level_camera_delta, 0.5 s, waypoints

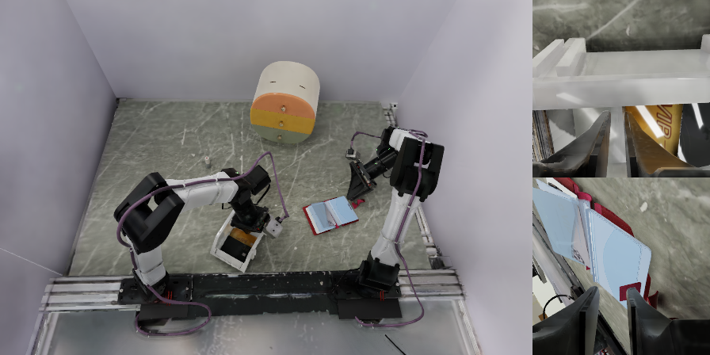R 324 900 474, -74 61 -29, 57 79 22, 23. L -13 911 350, 35 90 -27, -48 -7 -87, 9. Camera 938, 4 86 51, 100 -4 0

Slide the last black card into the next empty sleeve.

R500500500501500499501 L500500500500500500491
